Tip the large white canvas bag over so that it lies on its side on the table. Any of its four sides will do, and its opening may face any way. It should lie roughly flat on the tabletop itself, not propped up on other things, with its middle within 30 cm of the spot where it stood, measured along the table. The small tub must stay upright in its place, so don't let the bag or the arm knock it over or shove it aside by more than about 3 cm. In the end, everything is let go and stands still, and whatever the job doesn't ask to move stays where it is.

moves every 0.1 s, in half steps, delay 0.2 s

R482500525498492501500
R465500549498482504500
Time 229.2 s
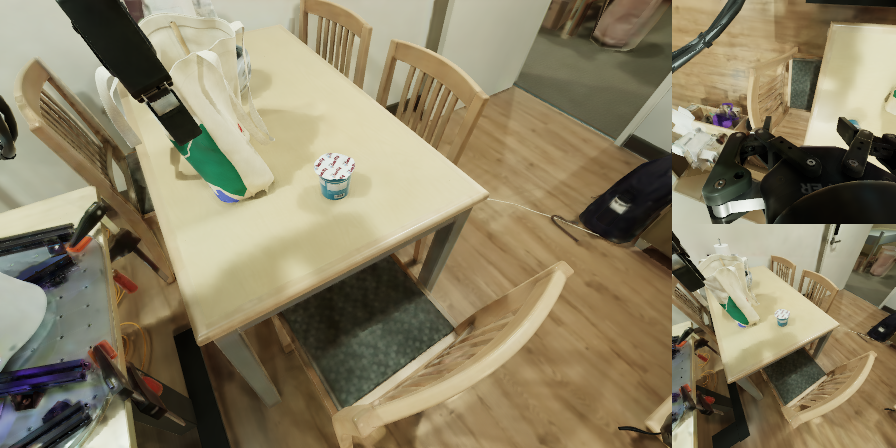C551 R466546313533594490449527582088e331465283

R448498572497476505500
R449496560497478505500
R443492560497476505500
R439492561498474507500
R431492570498472507500
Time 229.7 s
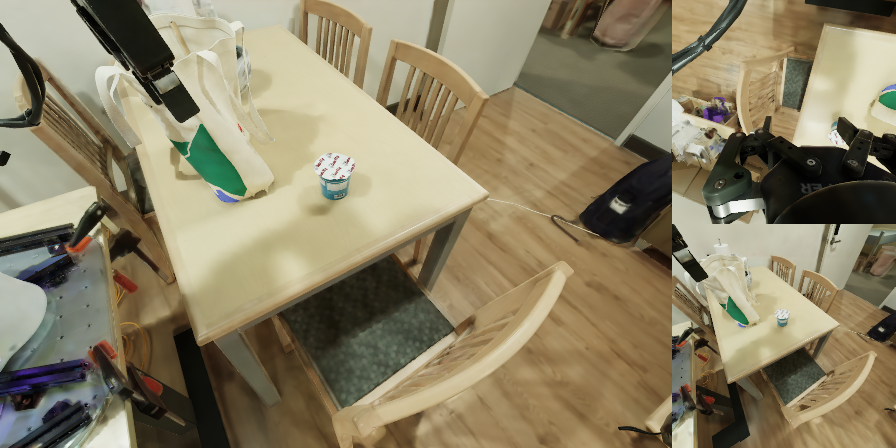C551 R461547323533594491441528576088e331466280

R442494556498478507500
R441494557497476505500
R439494558497474505500
R434494568496472508500
R442494553498476507500
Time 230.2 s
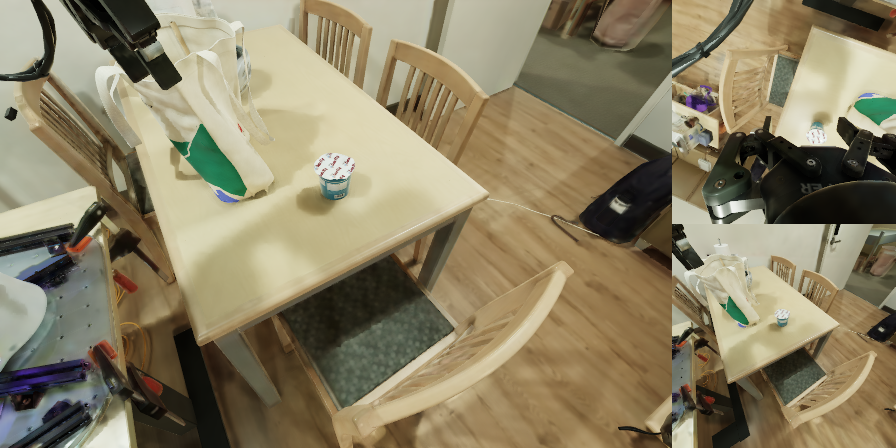C551 R452546335531595495429527566088e331468275

R442494556496476508500
R442492558496474508500
R437492568496472508500
R448488556495478507500
R447488559495476507500
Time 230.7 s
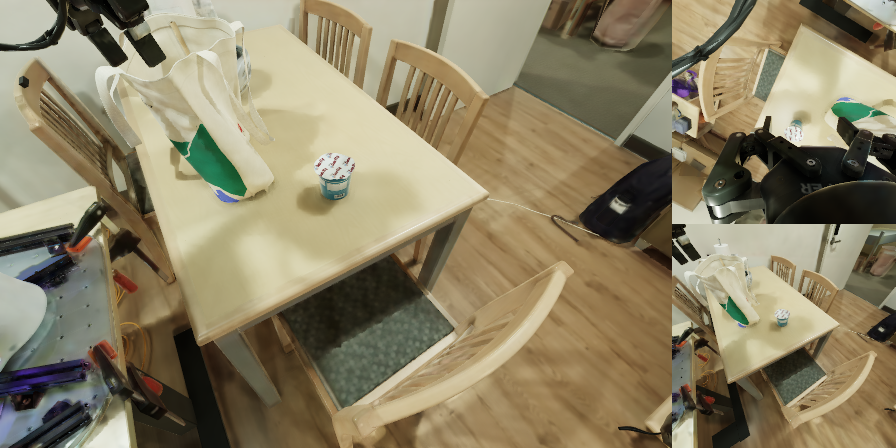C551 R442547347529596498419525554088e332469272

R446488563494474508500
R440490572495472509500
R453490559495478509500
R453492562495476509500
R448492566493474511500
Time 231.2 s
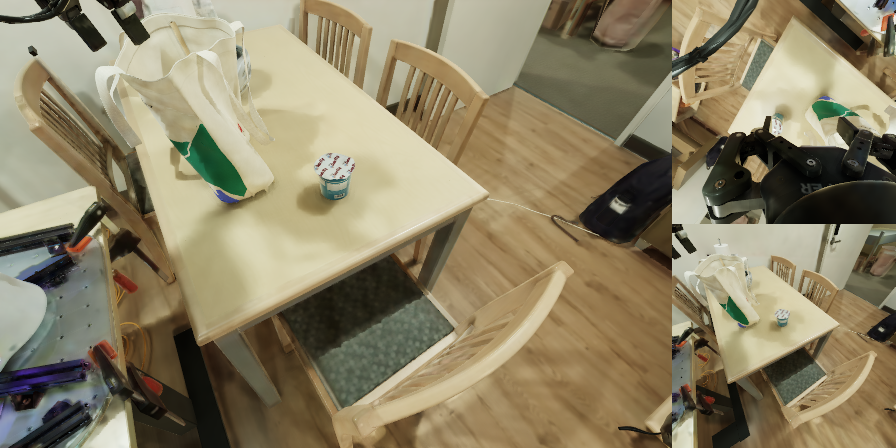C551 R433547359527596500412525541088e335468269

R441494577493472511500
R452492561492478509500
R451494564492476509500
R449494568493474511500
R441496577493472511500
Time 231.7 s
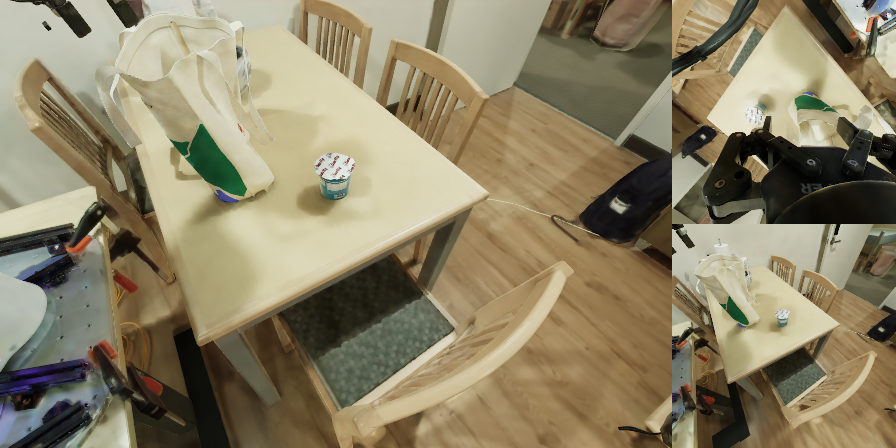C551 R424547370525597502407523527088e341465271

R453496562493478511500
R451498566492476509500
R449500570492474509500
R443500578493472511500
R453498565495478509500
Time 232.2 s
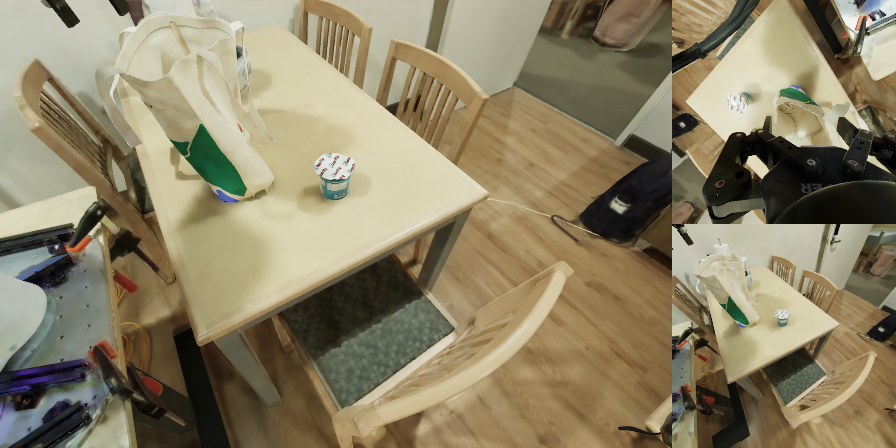C551 R416548381521598503403521513088e347461275

R452502568495476509500
R450504572495474509500
R446506579495472509500
R455504571496476508500
R459506567496478508500
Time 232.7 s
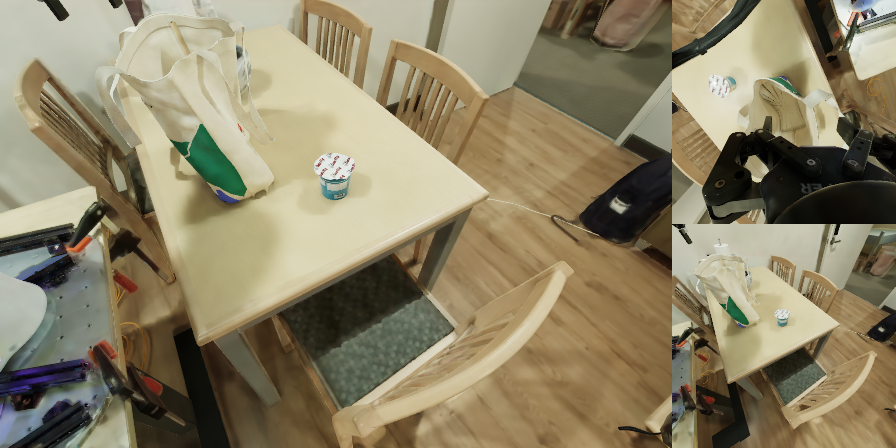C551 R406549393517599502402517498088e352458281

R467506561498480507500
R471506555498482507500
R472504551499484506500
R477502545501488504500
R479500538501488504500
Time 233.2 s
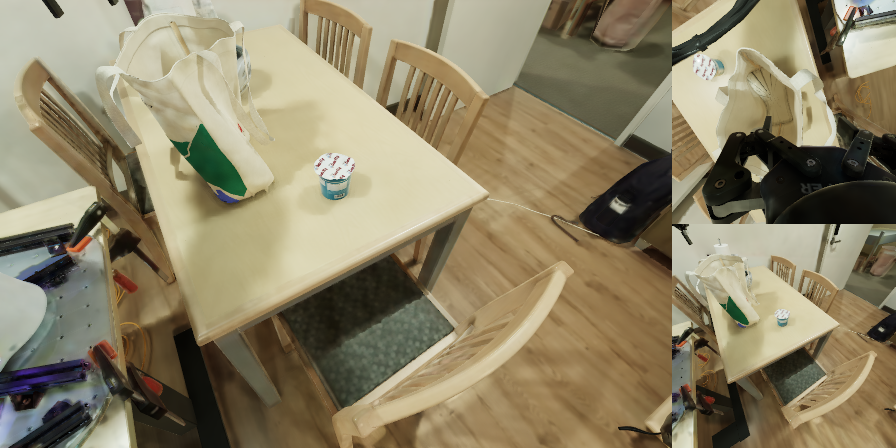C551 R400551401514599501402514487088e357456288

R481500534501490504500
R483498532501490504500
R484498531501490504500
R484498531501490504500
R486498527503492503500
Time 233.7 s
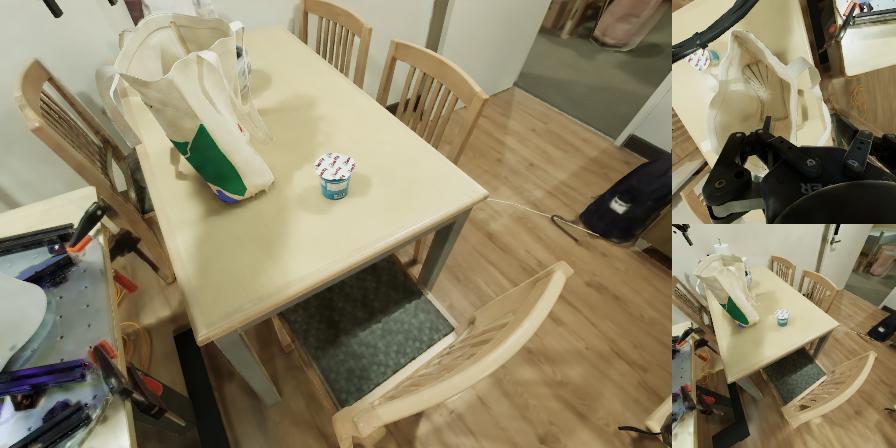C551 R397552405513599501403513482088e359455292

R489496522503494503500
R492494519
R494494515
R494492515
R496494514
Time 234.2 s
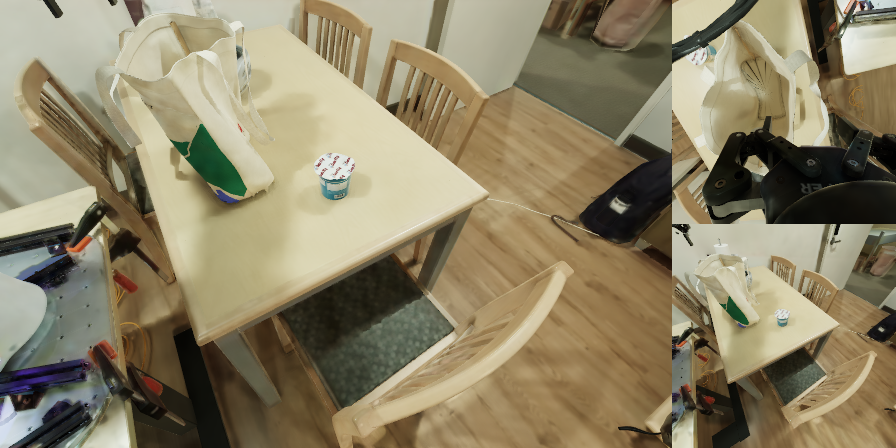C551 R396553407513599501403513480088e360455294

R495494512
R496496508
R498498504
hold
hold
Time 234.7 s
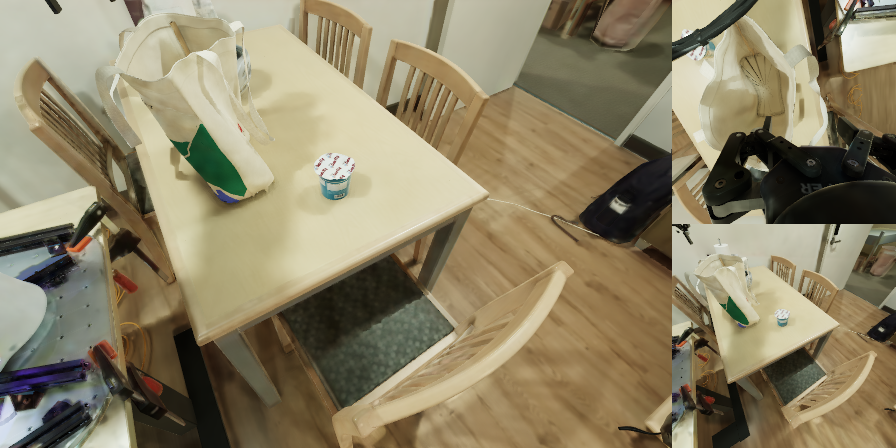C551 R396552408512599502403512479088e360455294

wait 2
R504530505500502500490
R509558511500504500490
R512572511500504500492
R515588509499506498487
R518588503499506498486
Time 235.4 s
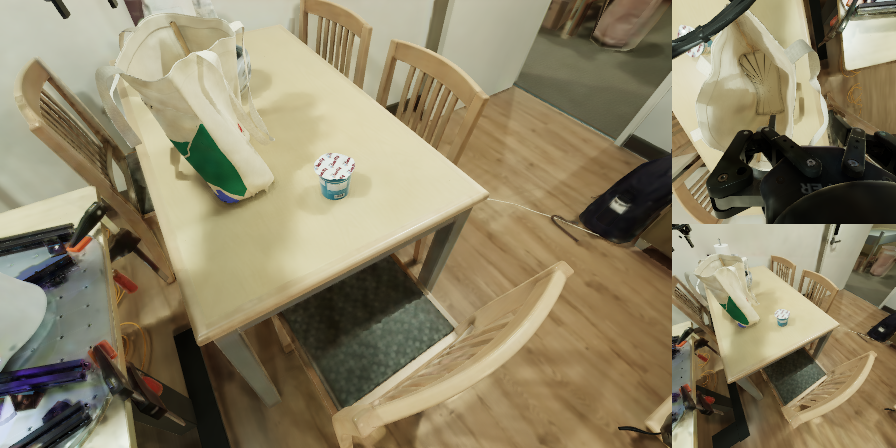C551 R396556410511599503403511478078e362454297

R518582500499506496489
R519570498499506496500
R517548496498506494500
R516538494499504493488
R515530493499504493488
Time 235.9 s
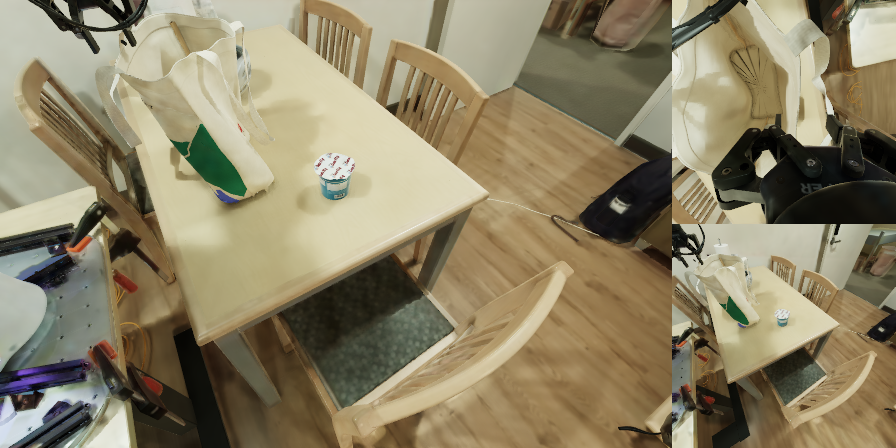C551 R397571412508600502403509479064e366454305

R515528490499504493490
R514528489499504493500
R514526489501504494500
R514526489501504494500
R514524489501504494500
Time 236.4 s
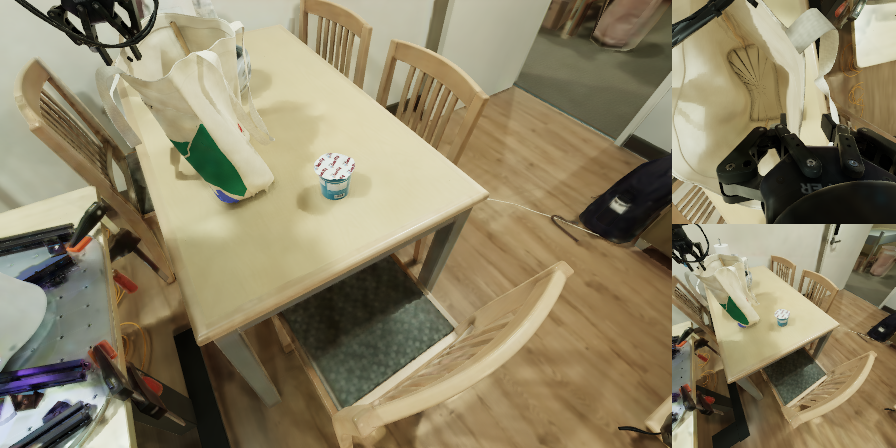C551 R397575413509600502403509479052e368454308

R514520489499504493500
R512516490499504493490
R512512490499504493490
R511508491501504494460
R511506488501504494460
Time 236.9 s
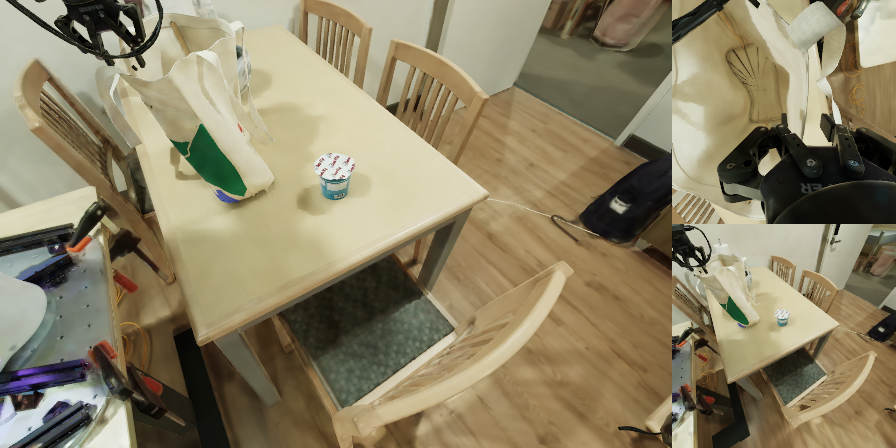C551 R398578413509600503403509479042e369455310

R511506488501504494460
R511506488498504494469
R510504490499504496478
R505500493499502496488
R502500496
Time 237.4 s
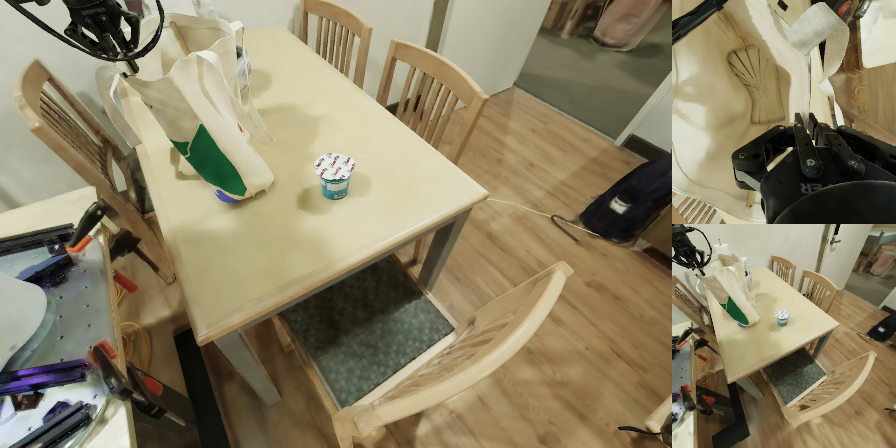C551 R399579412511599502403511480004e369455310

R502500496
R502498496
R503498495
R503498495
R502498496
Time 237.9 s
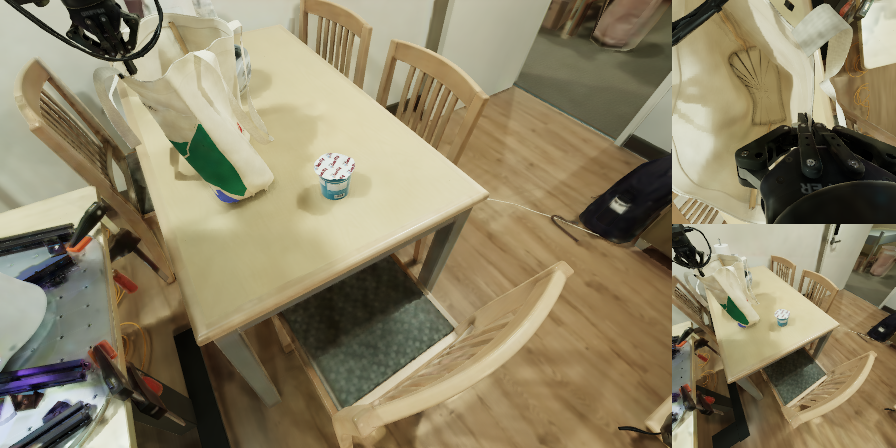C551 R399579412511599502403512480004e369455310

hold
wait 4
R504474507498508507496
R506450513496514514496
R513418523492526525496
R518392532488532533496
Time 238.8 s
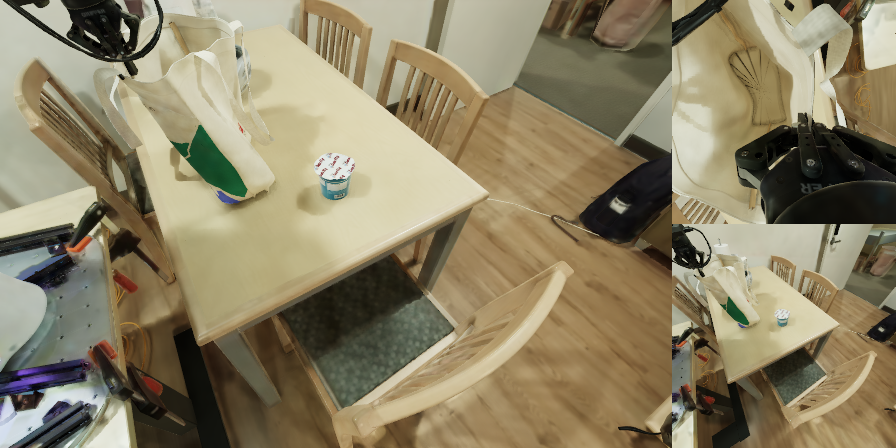C551 R400578411511599501402511483004e369455309

R523390538489534540496
R526402541492536543496
R527426540491534546496
R530448540493534548496
R532464539494534549496
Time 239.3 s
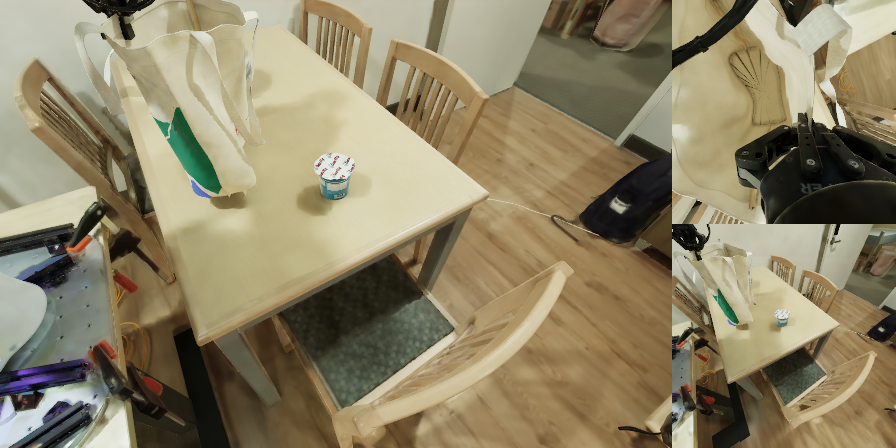C551 R405560414492600497400493506004e371455310

R536472538495534551496
R538476533498534551496
R541478531501534551496
R542482525504534551496
R541486521505532550496
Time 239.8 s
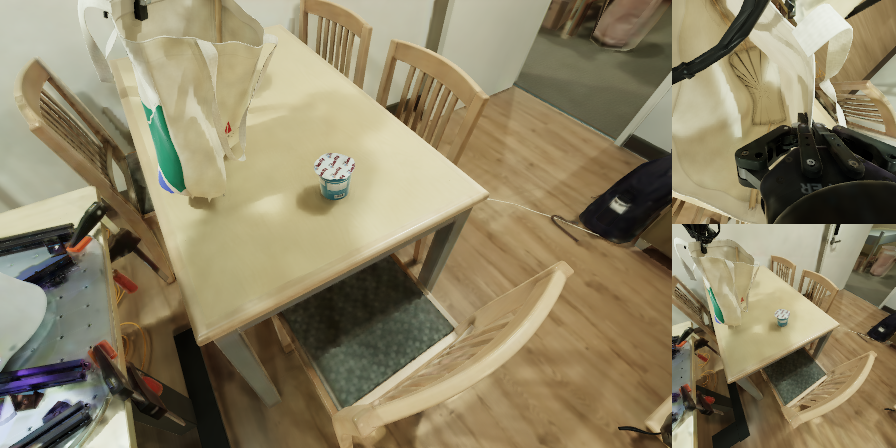C551 R414555416467594500410468530004e379456315

R541492515508532550496
R543496511512530549496
R544504506517530548496
R543508501518530547496
R540516495521530547496
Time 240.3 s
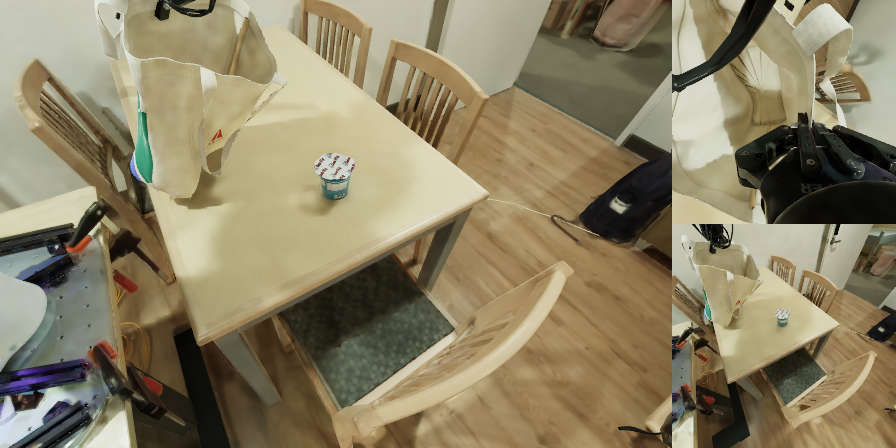C551 R423556415445582515431446548004e388458318

R535522489523530546496
R530532483525530546496
R527538480528530544496
R525544477530530543496
R522548474532532541496
